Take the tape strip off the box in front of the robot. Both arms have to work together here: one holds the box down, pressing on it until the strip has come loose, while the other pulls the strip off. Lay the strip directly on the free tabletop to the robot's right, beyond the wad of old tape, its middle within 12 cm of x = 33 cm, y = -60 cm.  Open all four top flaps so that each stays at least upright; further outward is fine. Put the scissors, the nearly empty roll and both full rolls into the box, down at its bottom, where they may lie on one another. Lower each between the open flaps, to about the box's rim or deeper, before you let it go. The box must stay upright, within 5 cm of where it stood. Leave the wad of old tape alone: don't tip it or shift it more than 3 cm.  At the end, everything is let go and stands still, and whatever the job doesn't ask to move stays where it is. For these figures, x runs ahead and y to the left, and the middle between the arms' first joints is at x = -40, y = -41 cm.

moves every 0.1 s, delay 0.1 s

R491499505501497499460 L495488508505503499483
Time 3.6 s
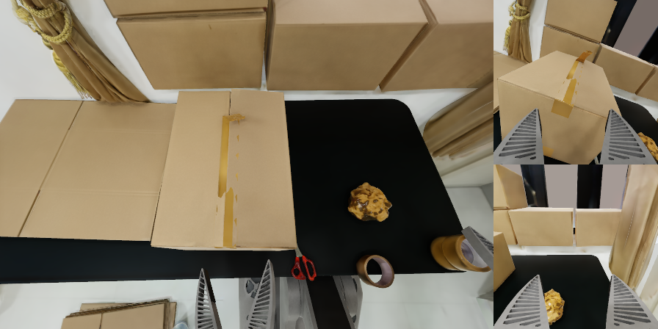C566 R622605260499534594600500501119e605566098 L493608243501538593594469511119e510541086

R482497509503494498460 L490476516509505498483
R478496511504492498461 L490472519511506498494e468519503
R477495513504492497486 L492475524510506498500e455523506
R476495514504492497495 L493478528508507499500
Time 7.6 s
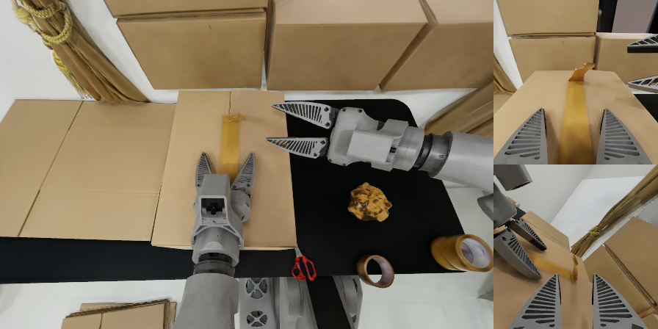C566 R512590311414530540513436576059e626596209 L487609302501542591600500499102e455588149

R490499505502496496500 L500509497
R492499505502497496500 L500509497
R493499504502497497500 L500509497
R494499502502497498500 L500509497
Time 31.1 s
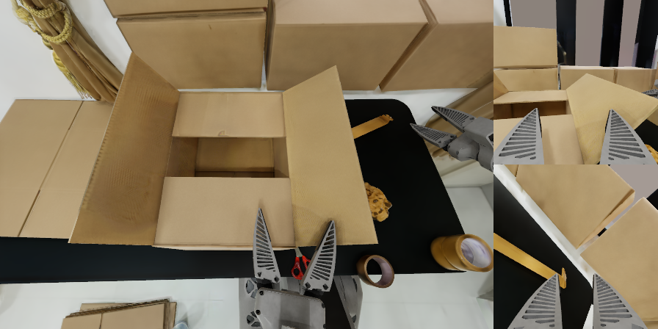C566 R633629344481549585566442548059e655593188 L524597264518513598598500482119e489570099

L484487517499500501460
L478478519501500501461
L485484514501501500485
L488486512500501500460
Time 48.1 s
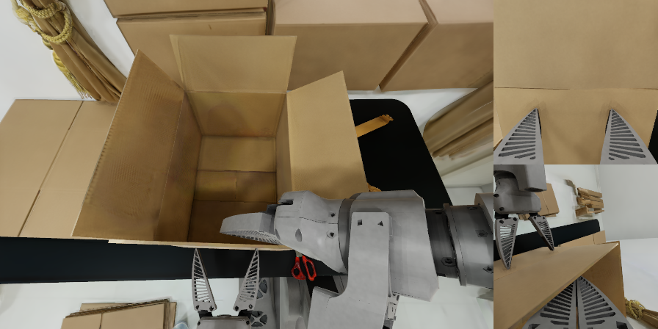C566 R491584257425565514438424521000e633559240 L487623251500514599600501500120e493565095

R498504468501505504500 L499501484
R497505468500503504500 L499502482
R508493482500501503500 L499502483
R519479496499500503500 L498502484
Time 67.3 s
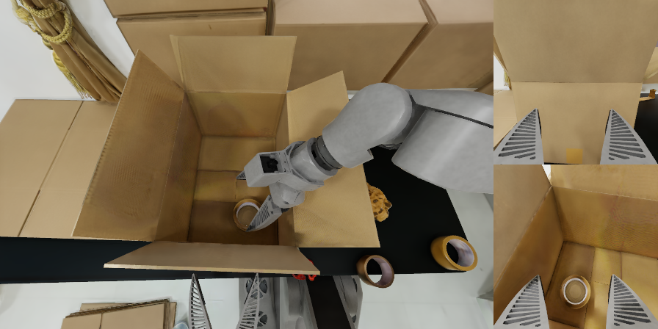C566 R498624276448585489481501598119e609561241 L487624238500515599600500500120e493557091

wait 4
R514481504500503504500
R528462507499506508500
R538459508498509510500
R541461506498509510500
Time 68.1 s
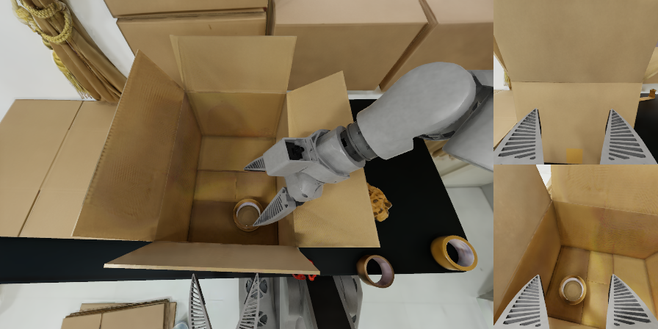C566 R505610279438579493487499599119e619562240 L487624238500515599600500500120e493557091

R543464502498509509500
R543466501498509509500
R545469499499509509500
R547471497499510509500e546509476
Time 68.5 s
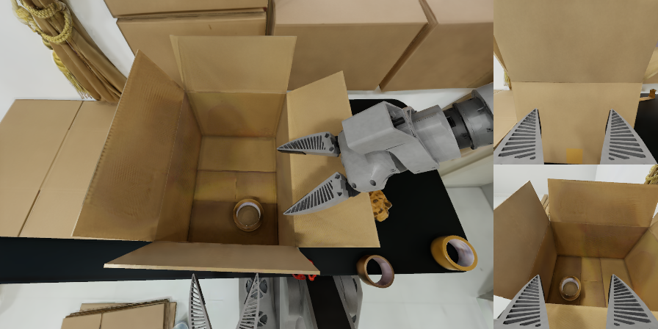C566 R522591281427568501500498600119e637566235 L487624238500515599600500500120e493557091

R546477493499509508500e544508473
R546481494499509507500
R539490490499508505500
R535497489499506504500
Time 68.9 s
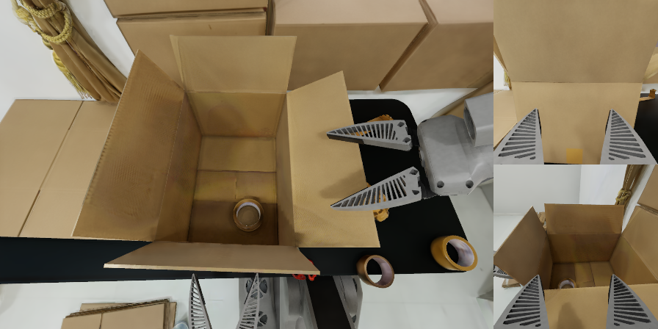C566 R537580280420559511511497599119e652569226 L487624238500515599600500500120e493557091

R533499487498506504500
R532499487499506504500e531502465
R532503485499506503500e533499460
R534505486499506502500
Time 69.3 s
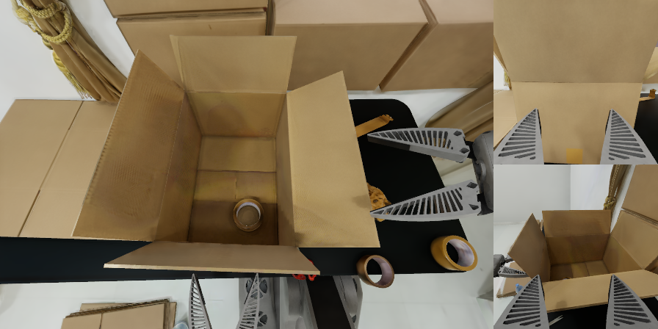C566 R552575276417553520521497598119e664571210 L487624238500515599600500500120e493557091

R533509483498506502500
R532512481498506502500
R530516480498505501500
R528518478497505501500
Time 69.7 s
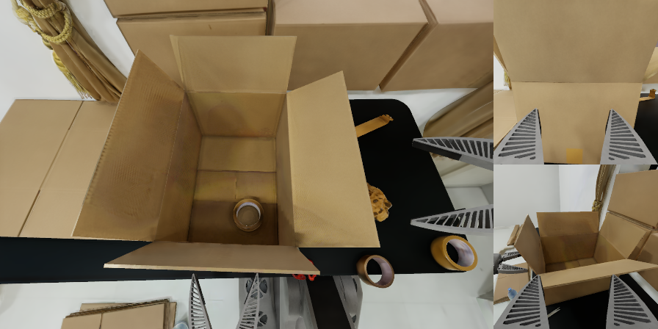C566 R566575272418550528530496595119e673572193 L487624238500515599600500500120e493557091

R528518479497505501500
R528519479497505502500
R528519479497505502500
R527519480497506501500
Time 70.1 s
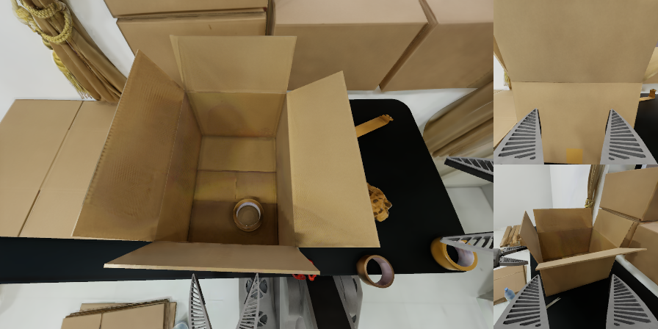C566 R579580266420549535538496592119e674577175 L487624238500515599600500500120e493557091

R527519481497506501500
R527518482497506501500
R527519483497506500500
R527520483497506500500
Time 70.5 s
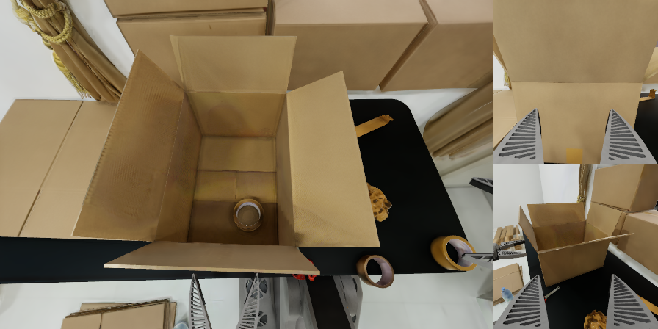C566 R591585260424550541546497589119e670581158 L487624238500515599600500500120e493557091

R527520484497506500500
R527520485498506500500
R526521486498506499500
R526522486497506499500e493490463
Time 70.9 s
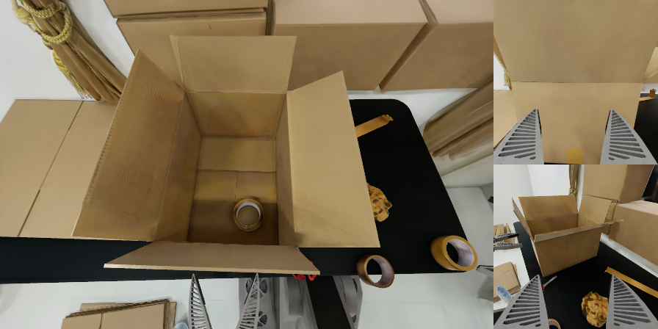C566 R602593255429552547554498584119e666581143 L487624238500515599600500500120e493557091

R526522487497506499500e494487464
R527524487497506499500
R528525488497506499500
R527524488497506499500
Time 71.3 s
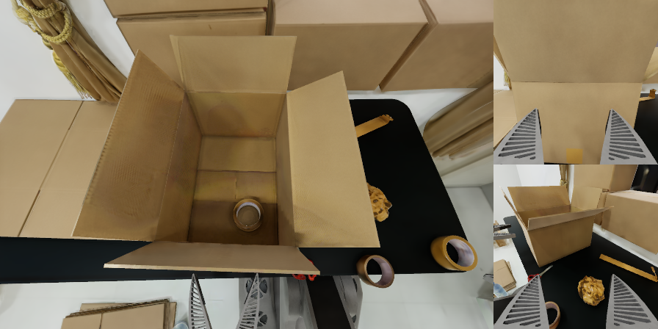C566 R613601251433555551560499580119e663578131 L487624238500515599600500500120e493557091

R527524489497506498500e494487475
R526525489497506498500e495485477
R526526489496506498500
R527526490496507498500
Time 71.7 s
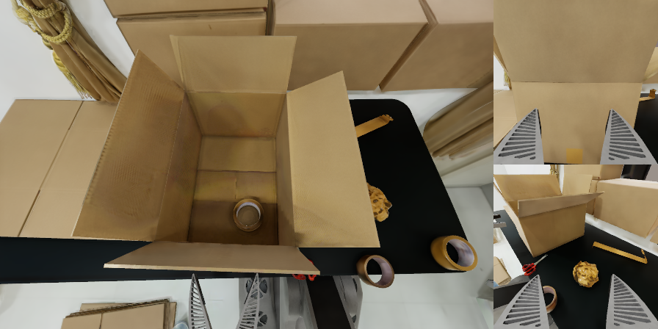C566 R623611247440559554566499575119e660574122 L487624238500515599600500500120e493557091

R526526491496506498500
R524527490496506498500
R524527491497506498500e495491487
R524527491497506498500e496492489
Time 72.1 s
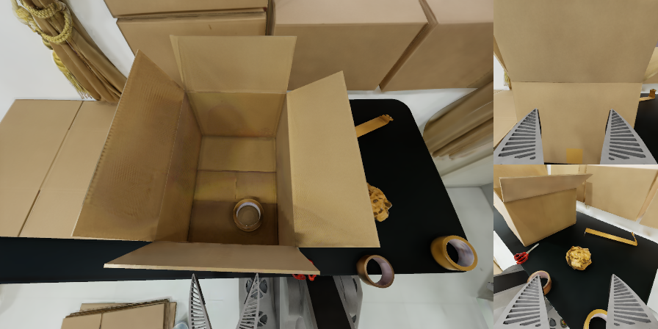C566 R633620245446563556572499569119e657573118 L487624238500515599600500500120e493557091

R524529490496506498500
R524528491496506498500
R524528492496506498500
R524528492496506498500
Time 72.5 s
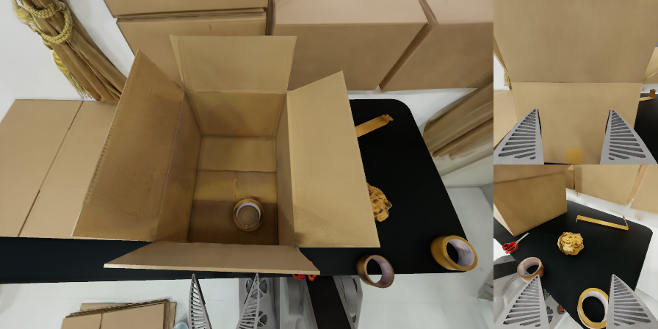C566 R642630242452567557577500564119e656571115 L487624238500515599600500500120e493557091

R523528492496506498500
R523528492495506498500
R514517495497503499500
R512516496497503499500
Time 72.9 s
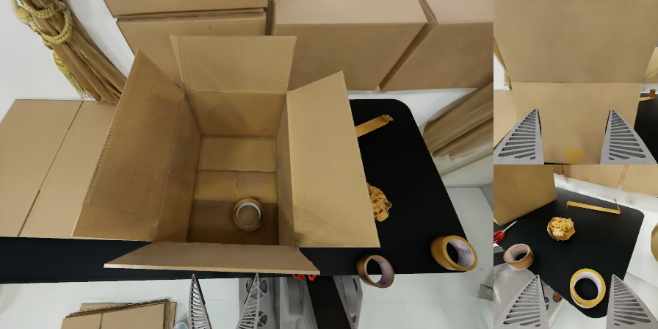C566 R651641240459572557581501558119e655571115 L487624238500515599600500500120e493557091

R514518496497503498500
R515518496497504498500
R509511497498503500500
R507510498
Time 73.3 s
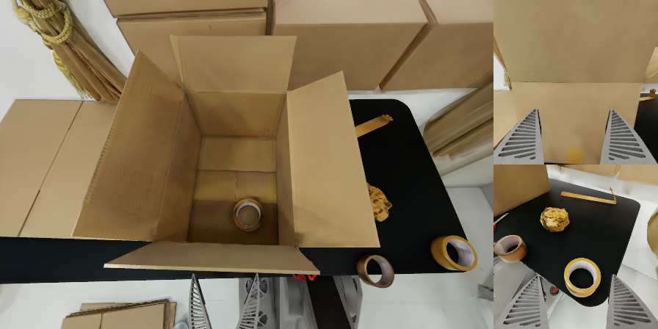C566 R656646239463574556583500555119e655572115 L487624238500515599600500500120e493557091

R507510498499502500500
R506509498499502499500
R505508498
R505507498498502500500
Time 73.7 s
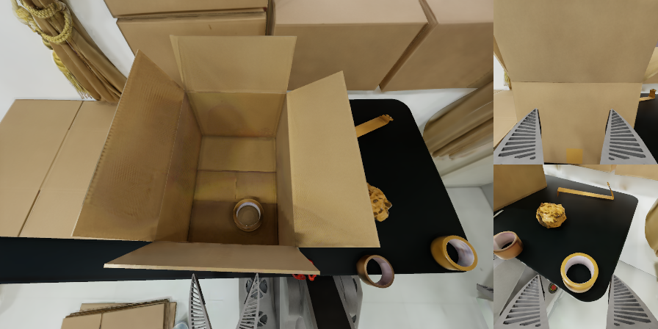C566 R658649238464575556584500554119e655572115 L487624238500515599600500500120e493557091

R505506499
R504506499
R504506498499501499500
R504505499
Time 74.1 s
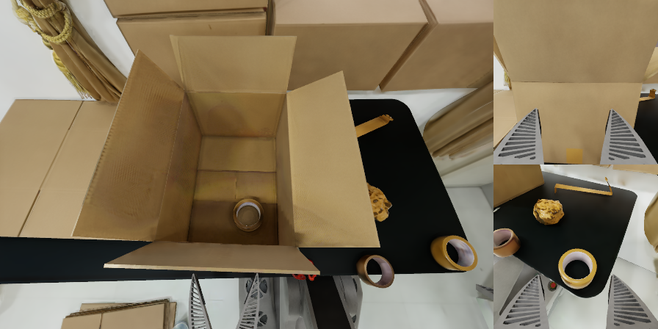C566 R660651238466576555585500552119e655573116 L487624238500515599600500500120e493557091

R502504499
R501503499
hold
hold
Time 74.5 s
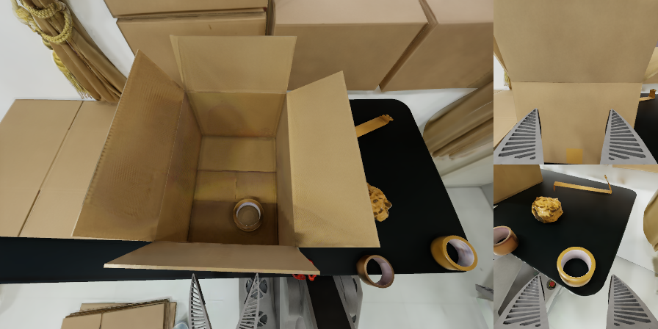C566 R660652237466576555585500552119e655573116 L487624238500515599600500500120e493557091

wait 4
R497510507
R493519515
R491521519
R492522520
R492522519
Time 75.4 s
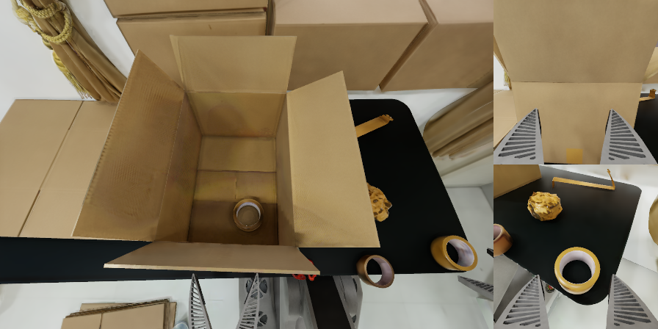C566 R656662243466576555585501552119e656577121 L487624238500515599600500500120e493557091

R492521520
R495515515
R498508510
R499503505500501500494
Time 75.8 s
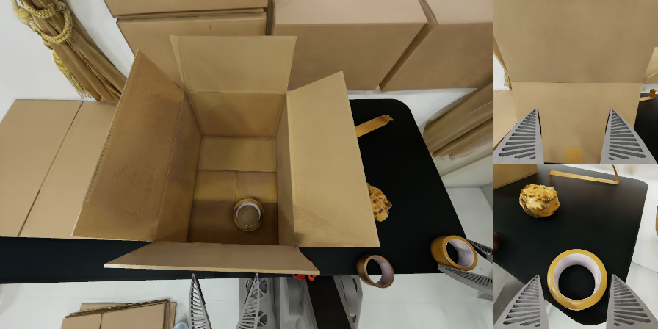C566 R653669249466576555585501552119e655581126 L487624238500515599600500500120e493557091

R500500502500501500494
R500500500500500500488
R500500499500500501488
R500500499500500501488
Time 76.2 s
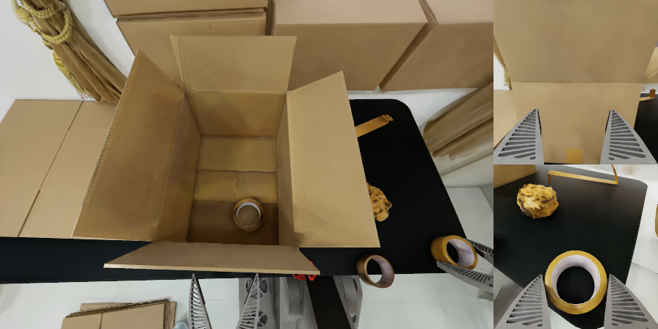C566 R653669250466576555585500552110e655582126 L487624238500515599600500500120e493557091

R500500499499500500494
R500500499499501500494
R500492499500501500494
R500483499500500500504
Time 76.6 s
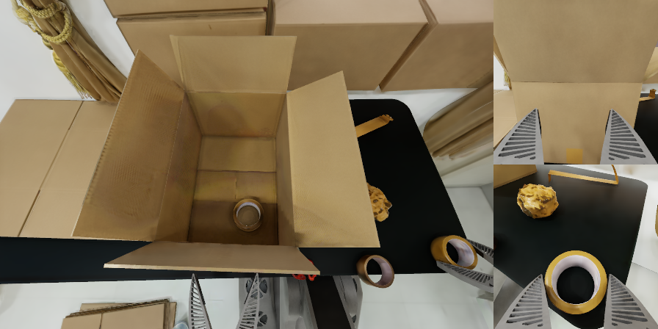C566 R653668250467576555586500552110e656581126 L487624238500515599600500500120e493557091

R500474497
R500471494
R501467491
R502464489
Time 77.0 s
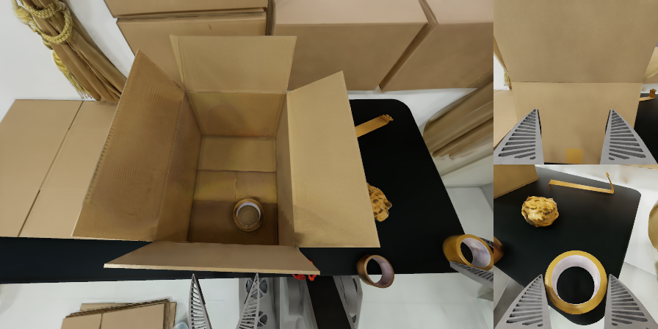C566 R655655249467576556586499552110e657579124 L487624238500515599600500500120e493557091

R500479491
R497496494
R497500497
R498500498
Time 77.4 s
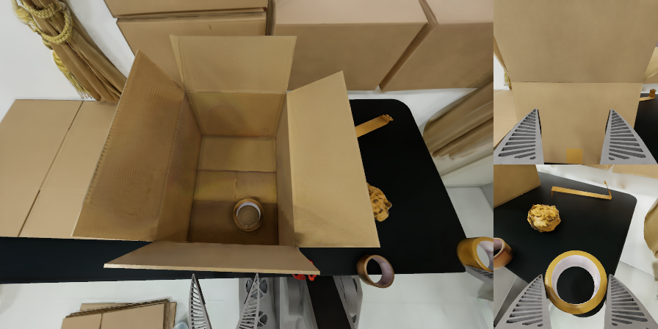C566 R655650247467576555585500552110e658576122 L487624238500515599600500500120e493557091

R498500498
R498500498
hold
hold
hold
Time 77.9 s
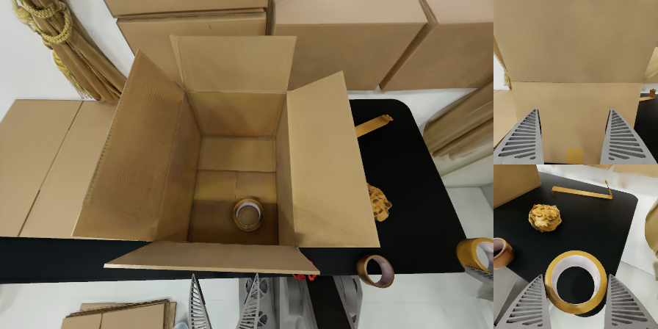C566 R655650247466576555585500552110e658576123 L487624238500515599600500500120e493557091

hold
R485484510503497502500
R469469520506493503500
R462462526508491504500
R462461526509491504500
R463460526509491503500
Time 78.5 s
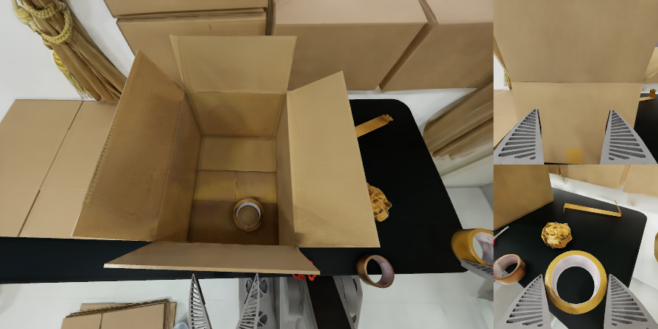C566 R641637254456569557580500560110e660578126 L487624238500515599600500500120e493557091

R462459527509491503500
R462459526508491504500
R461460525507491504500
R460460524507491504500
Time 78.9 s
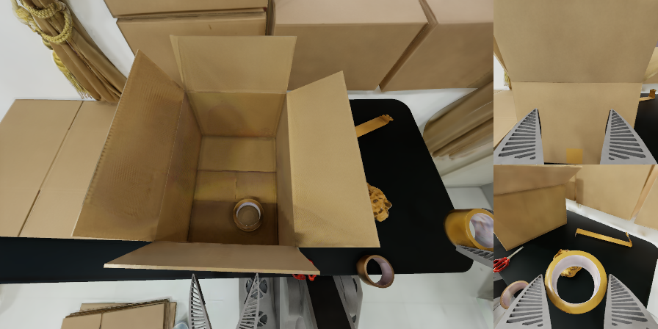C566 R626621264445560558572498570110e662580134 L487624238500515599600500500120e493557091

R460460524507491504500
R461460524507491504500
R461459524507491503500
R462459524507491503500
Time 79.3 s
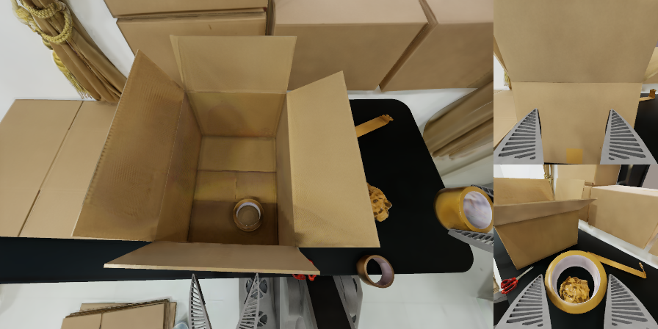C566 R609606272434551555562496578110e666582147 L487624238500515599600500500120e493557091

R462459524506491503500
R463459524506491503500
R464458524506492503500
R463459523505492502500
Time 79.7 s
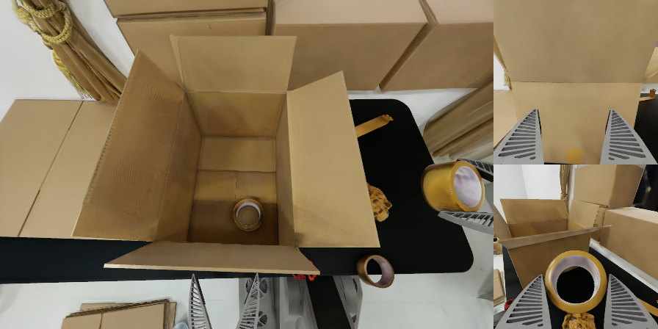C566 R592591279424544549552494585110e670582164 L487624238500515599600500500120e493557091

R462459523505492502500
R462458524505492501500
R461459523505492500500
R467463521504493500500
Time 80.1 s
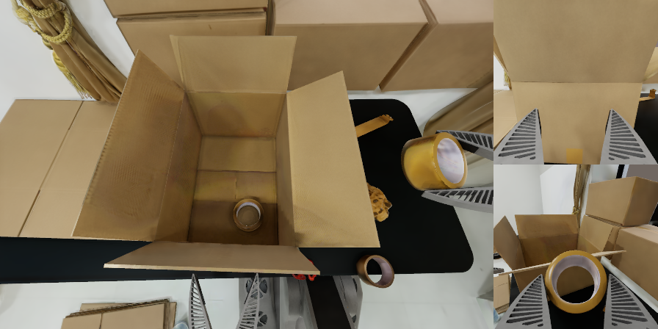C566 R574578286417540539540493591109e671579183 L487624238500515599600500500120e493557091

R473468518503494500500
R485478514503497499500
R483480512503498499500
R475484511501496499500
